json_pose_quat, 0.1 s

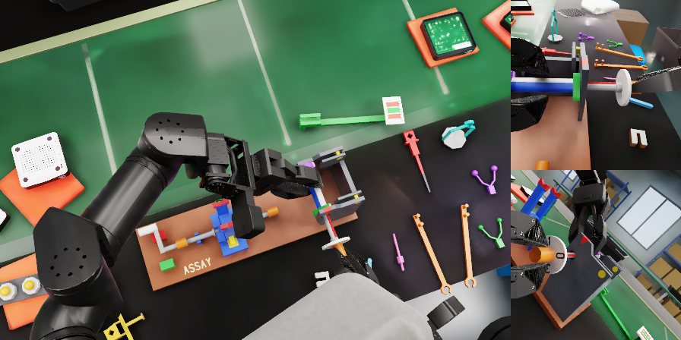R 241 -163 111, 96 20 -19, 1 -71 -70, 20. L 376 -159 115, -26 -69 -67, 0 70 -72, 27. Camera 153 38 1142, 28 -9 -96, -32 -95 0
{"right": {"position": [0.241, -0.163, 0.111], "rotation": [0.305, -0.737, 0.223, -0.560], "gripper": 0.020}, "left": {"position": [0.376, -0.159, 0.115], "rotation": [0.123, -0.049, -0.913, 0.385], "gripper": 0.027}}

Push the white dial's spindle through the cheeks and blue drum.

{"right": {"position": [0.246, -0.164, 0.112], "rotation": [0.306, -0.737, 0.221, -0.561], "gripper": 0.007}, "left": {"rotation": [0.124, -0.050, -0.913, 0.385]}}
